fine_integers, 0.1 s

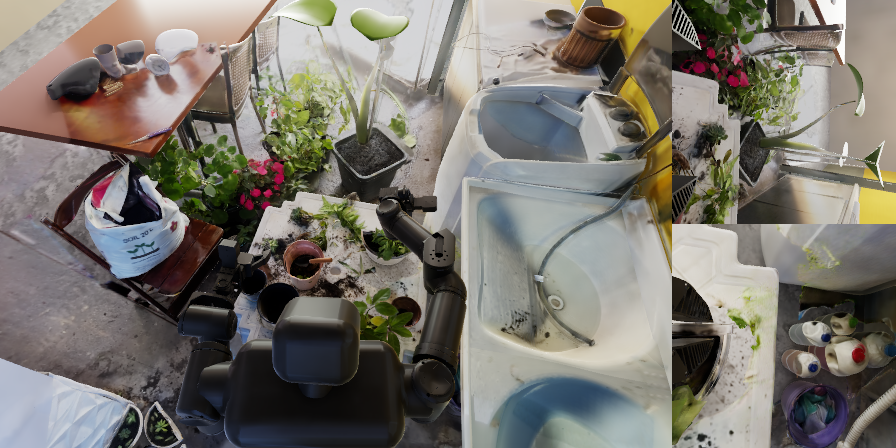R 590 -317 114, -5 -38 -92, -99 14 -1, 13. L 476 221 258, 94 -16 -29, -17 -99 0, 94. Camera -151 -20 1257, 57 -2 -82, 1 -100 3
59037,-31683,11409,18492,-21309,3802,1313,47565,22096,25821,24357,-2009,18053,9440

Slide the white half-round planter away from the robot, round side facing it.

58853,-31666,11194,18476,-21311,3785,3192,47565,22096,25821,24357,-2009,18053,9440
